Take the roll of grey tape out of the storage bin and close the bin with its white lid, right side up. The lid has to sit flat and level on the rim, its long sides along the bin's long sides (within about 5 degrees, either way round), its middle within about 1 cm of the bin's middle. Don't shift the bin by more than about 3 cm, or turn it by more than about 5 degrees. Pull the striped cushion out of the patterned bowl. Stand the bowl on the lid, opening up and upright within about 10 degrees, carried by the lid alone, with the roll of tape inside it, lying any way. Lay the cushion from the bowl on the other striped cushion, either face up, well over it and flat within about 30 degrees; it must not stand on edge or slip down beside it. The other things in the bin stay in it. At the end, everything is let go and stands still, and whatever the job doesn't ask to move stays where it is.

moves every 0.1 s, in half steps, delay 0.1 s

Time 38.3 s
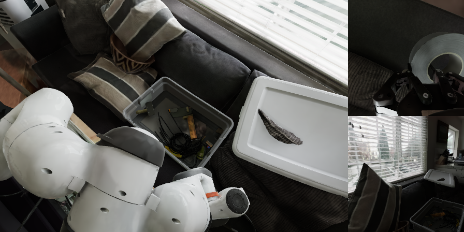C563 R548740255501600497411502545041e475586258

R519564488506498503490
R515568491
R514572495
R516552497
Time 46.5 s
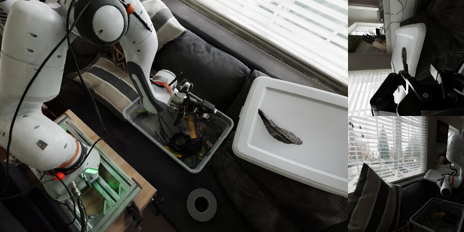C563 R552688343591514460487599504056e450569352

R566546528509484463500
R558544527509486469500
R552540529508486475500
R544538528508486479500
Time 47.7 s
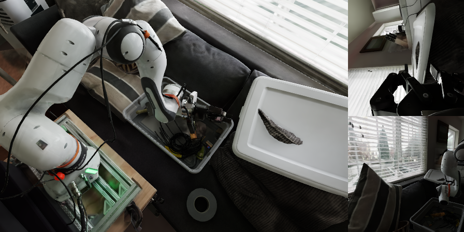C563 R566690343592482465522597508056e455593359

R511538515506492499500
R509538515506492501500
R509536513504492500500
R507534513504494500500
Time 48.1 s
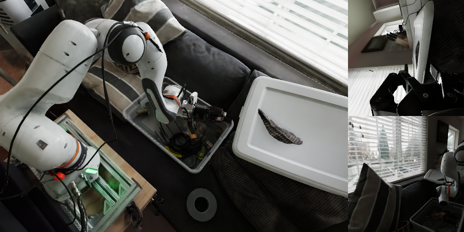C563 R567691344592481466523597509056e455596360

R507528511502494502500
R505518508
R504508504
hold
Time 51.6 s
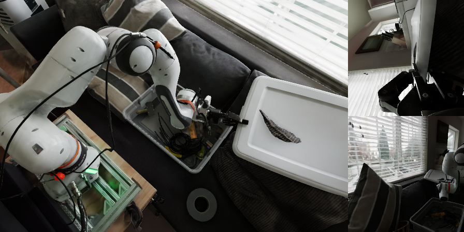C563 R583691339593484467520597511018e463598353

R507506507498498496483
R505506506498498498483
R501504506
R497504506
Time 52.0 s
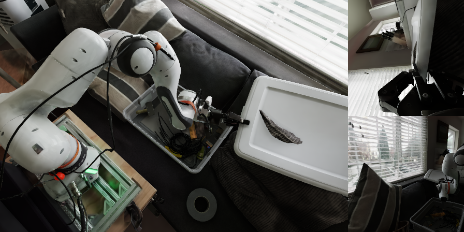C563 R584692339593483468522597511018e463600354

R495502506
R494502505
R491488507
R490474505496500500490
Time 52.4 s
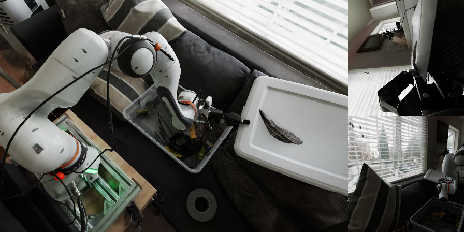C563 R585692339593482468522597511018e463601354

R483434507490502497490
R478396504484504497490
R463364505480508496490
R449344504480510496490
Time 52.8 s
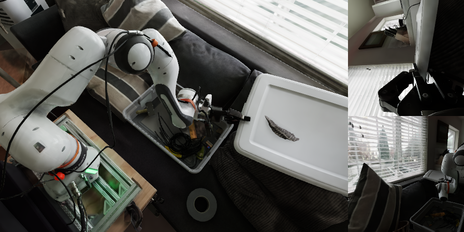C563 R584686342593479471524597506016e460598356

R431362504486510497485
R418382501490512497486
R402412502494512497486
R391430503496512498490
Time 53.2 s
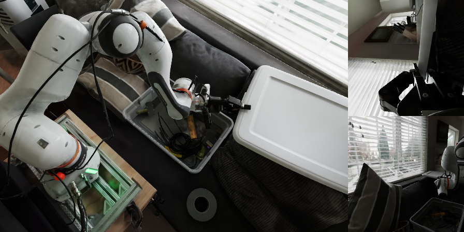C563 R579671348593475472525597497015e453587358

R389444505498512498490
R387452508498512498490
R389458510500512498490
R393460511500512498490
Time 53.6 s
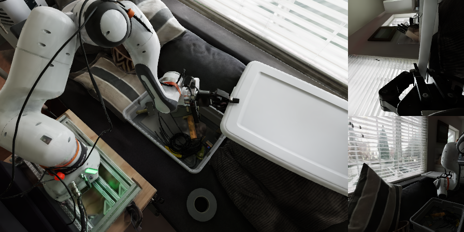C563 R566668353592475471524597494014e446581361

R394460513500512498490
R394462513500512498490
R396462513500512498490
R394462513500510498490
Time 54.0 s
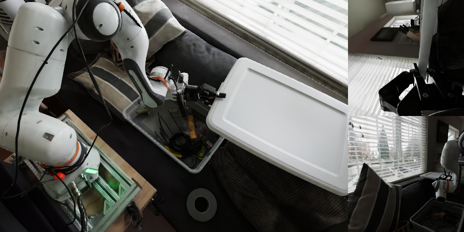C563 R553668359591474469524597492014e440579363

R394462513500510500490
R396462513500510500490
R396462515500510500490
R396462515500510500490
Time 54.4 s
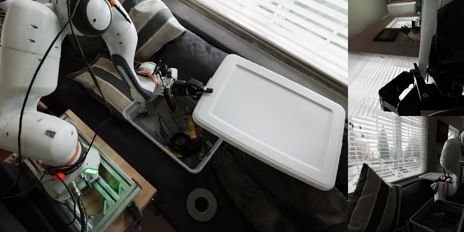C563 R541667365591474468524597491014e434577365

R398464515500510500490
R398464515500510502490
R398466517500510502490
R400466516498510502490
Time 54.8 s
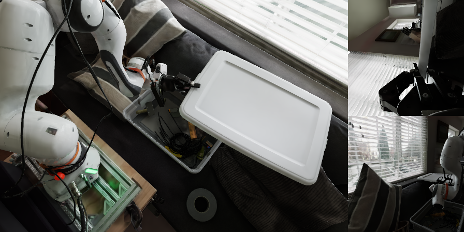C563 R527667372590474466524597490014e427575367

R400468516498512502490
R400468517498512502490
R402470518500512502490
R402472520500512502490
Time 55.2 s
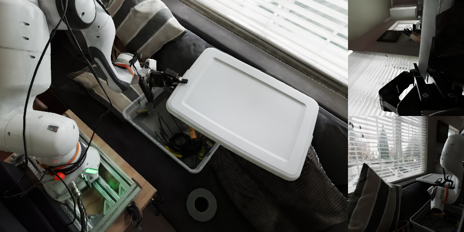C563 R513667377590474464523597488014e422575368

R404472522500512502490
R406474522500512504490
R404476522500512504490
R404476522498514504490
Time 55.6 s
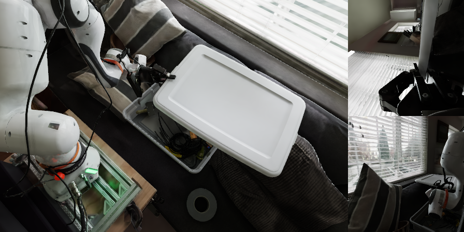C563 R500667383589475462522597488015e416575369

R408474522498512502490
R408472524498512500490
R409468526498512496490
R412468525497512494490
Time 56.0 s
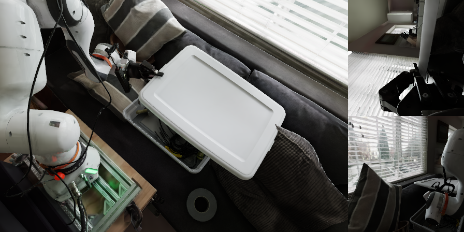C563 R486669388589479459517598488014e411575369

R408472524497512494490
R406474524496514496490
R408476524496514496490
R406476524498514496490
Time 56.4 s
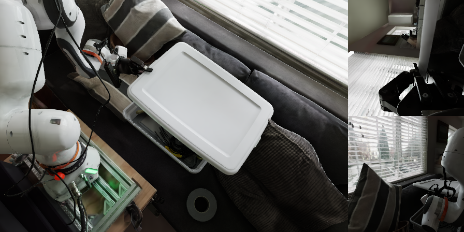C563 R475668393588479458517598487014e406577370

R405478526498514498490
R408480524498514498490
R405480526498516498490
R403482526498516500490
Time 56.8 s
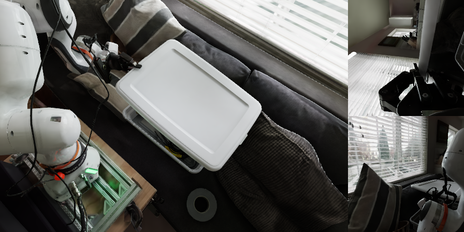C563 R461669399587479455516598487015e400582372

R405482526498516500490
R412484525496516500490
R420484519496514500490
R433482514496514500490
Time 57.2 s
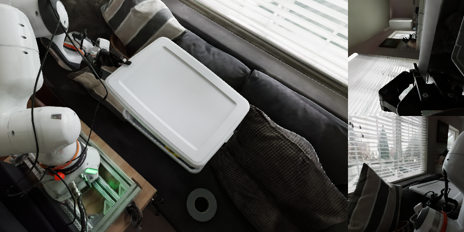C563 R448669405586480453515598487015e394587373

R445478509498514498490
R457470504496514496490
R466468501496514496490
R474462496497512492490
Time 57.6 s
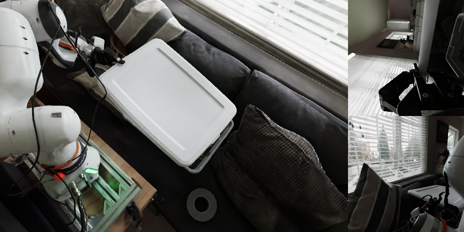C563 R440672408586484451511599487014e391591373

R478454494495510490490
R477450492493510487490
R475446492493510487490
R473446492493510487490
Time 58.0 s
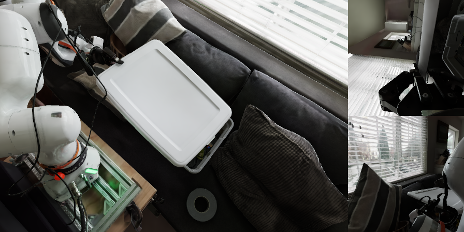C563 R438674410586486450509599487014e390593374

R477446490493510487490
R483444488493510487490
R487444485493510485490
R491444483495510486490
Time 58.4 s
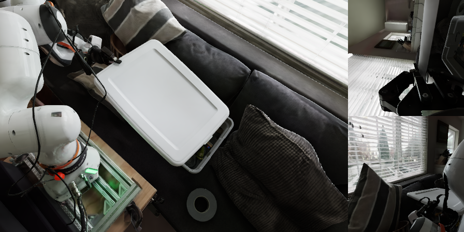C563 R436674411585486450509599487014e389594374

R491444483495510486490
R493444483495508488490
R493450483495508488490
R495460486495506492490
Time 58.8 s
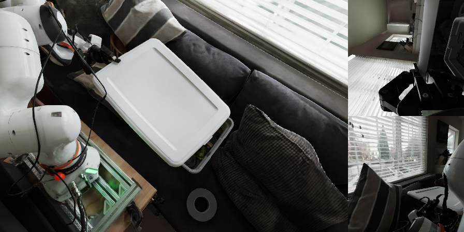C563 R435672410584483448512598486014e389595374

R497472490496504496490
R501482494
R502490496
R502496498
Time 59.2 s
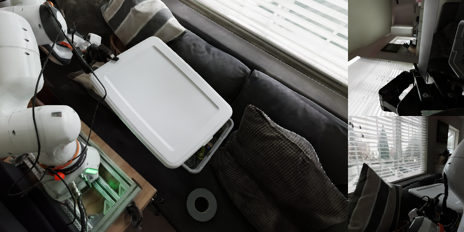C563 R434668409582479447514598484014e389594374

R504498496
R504500496
R504502496
R504502496
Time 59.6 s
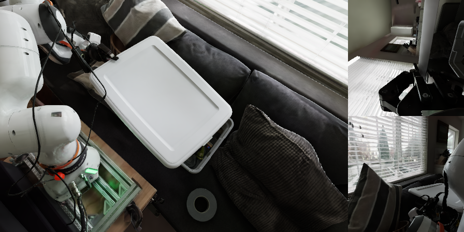C563 R434667409582479447514598484014e389594373

R504502498
hold
hold
R502504502
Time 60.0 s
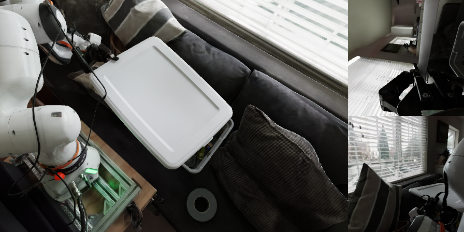C563 R435667409582479447514598483014e389593373

R500504502
R500504502
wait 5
R512512501502496500490
R524522502504492502490
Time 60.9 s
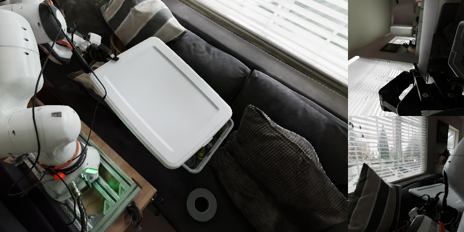C563 R435667409582480447513598484014e390593373

R544542502505488506490
R560554501507484509490
R568554502507482509490
R566560498507484507490
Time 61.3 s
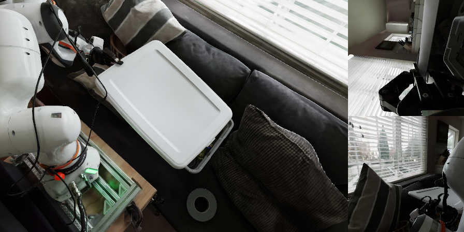C563 R440675408585486450509599488014e391593374

R561564491506486505490
R553568489504488502490
R547572486504490500490
R543580486502494500490
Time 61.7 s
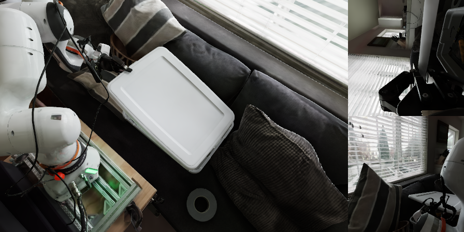C563 R448685406588492454505600492014e395593374

R541586485
R533564493
R524570500500496496490
R517578508502496498490
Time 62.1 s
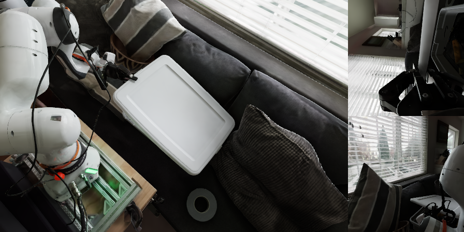C563 R453696401589494454502600493014e397597375

R513564515
R508576519504496498490
R504588522506496503490
R502580522504496502490
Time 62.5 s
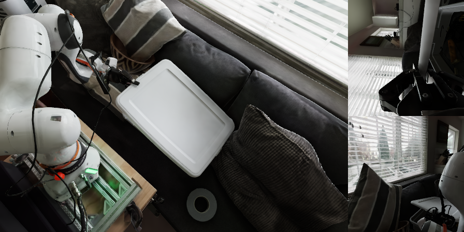C563 R454703400589495455502600494014e398603376

R498590524505498508490
R492594523507498513490
R490598525507498515490
R488594523507498517490
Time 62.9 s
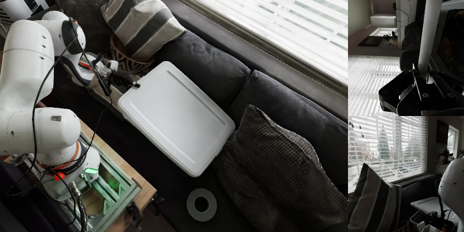C563 R454710401589497455502600496015e398608376

R488588519507498517490
R488578517505500514490
R489572515505500514490
R487570515505500514490
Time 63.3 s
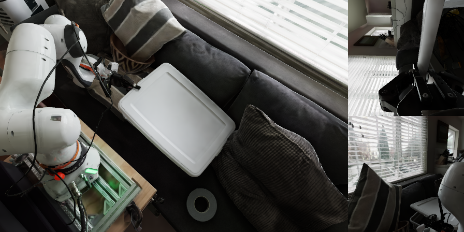C563 R453716402590500456499600499016e397612376

R487572515505500514490
R485574515505500516490
R485576515505500516490
R485572515505500516490
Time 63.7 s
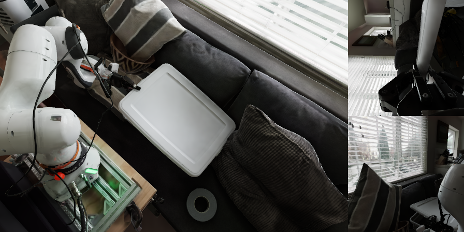C563 R453718403590501456498600499016e397613376

R485566513505500514490
R485560513505500514490
R487558513505500514490
R487556513505500514490
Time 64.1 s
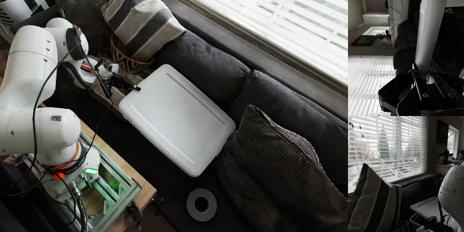C563 R453720403590502457497600500017e397614376

R487556513503500514490
R489544509503502510490
R489530507501502508490
R492516505499504506490
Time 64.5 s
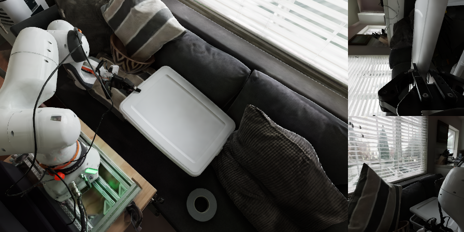C563 R452725404590507458493600501018e397617376

R494506503
R494500499
R496496496
R499494494
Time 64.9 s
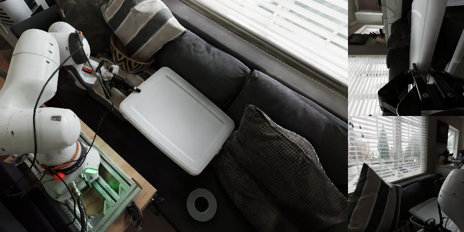C563 R451728405590509457491600501019e397619376

R501494494
R501492494
R500492496
R502492496
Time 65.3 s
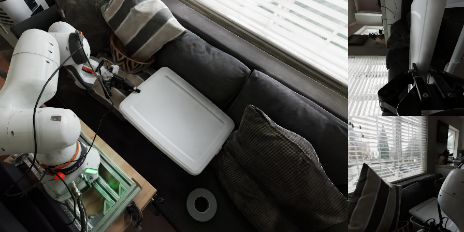C563 R451728405589510456490599501018e398619376

R502492496
R502492496
R502492496
R502492496502500500490
R504494496508500505514
R504494496509500509508
R506498497515498515527
R508498499518496520520
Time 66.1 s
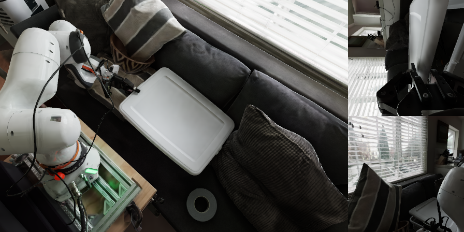C563 R451728404588513455487599503027e399616376

R510500499522496522529
R510502497524496524520
R510508495528496528518
R510514495529494533509
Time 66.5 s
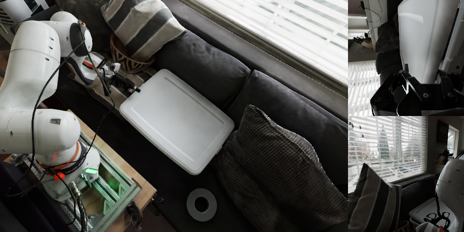C563 R451731404585529455475596514056e404607377

R513518493533494535511
R513518493535492537505
R510518495533492533508
R506518495531492531500
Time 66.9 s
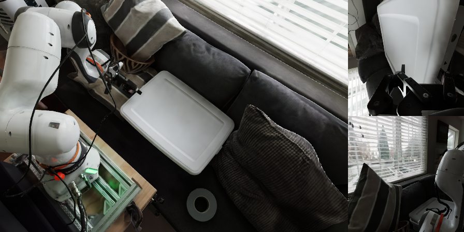C563 R451736404576551460458586530069e411596376

R500520498524492524500
R492526501520492520500
R481522508515490513500
R472516518513490509500
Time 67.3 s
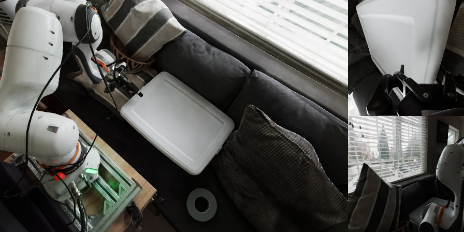C563 R451739404568565466448575541072e418590374

R468468527508490505500
R467424535504490500500
R481380533504492500500
R492352521502496500500
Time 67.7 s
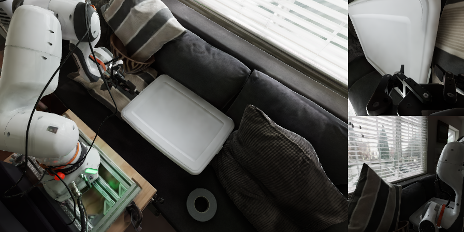C563 R445738408564571470444570544072e418587373

R511340507504504504500
R526338496507510507500
R537342489511516511508
R542346484513518513508
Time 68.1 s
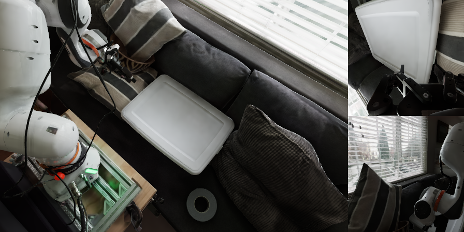C563 R444714415561574471446566552073e418569365

R540350483515520515510
R537352487517520517500
R531360491517518517506
R529366492517518517500
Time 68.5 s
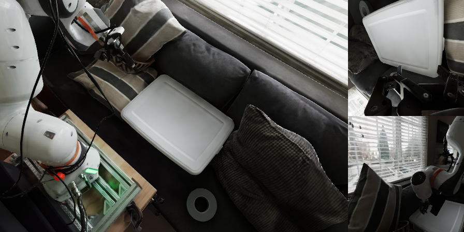C563 R450691415552580470450557566083e421553352

R521396494513512513505
R515426493509506509500
R507464491505500506500
R501492490
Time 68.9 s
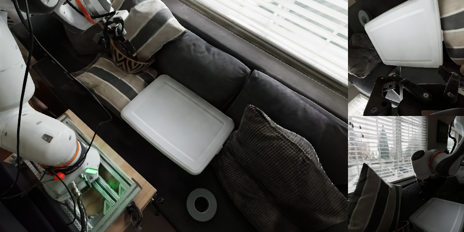C563 R454674416544585471454549574088e421543341

R499508492498494502500
R500512496498494502500
R502512500498494502500
R502510502500494502500
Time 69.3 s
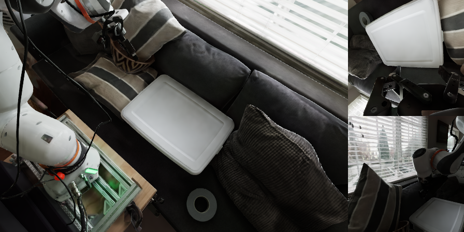C563 R454672414543586471454548575088e420541339

R504506504
R506504503
R508502503
R508502503
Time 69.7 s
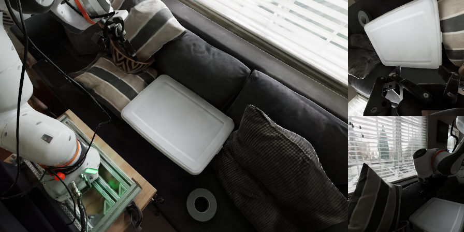C563 R453673414542586472452547574088e420541339

R506502503
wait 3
R503500508502502500500e501504506
R510500529506510505500e511510513
R521498556513524509500e524520522
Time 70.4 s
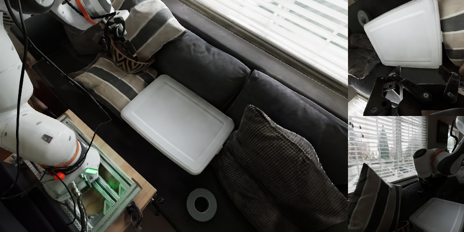C563 R454673414542586473452547574088e421542339

R536496589523540518500e543534534
R554494621532554527500e562548544
R574492645537566533500e580564549
R591486660543574538500e594576550
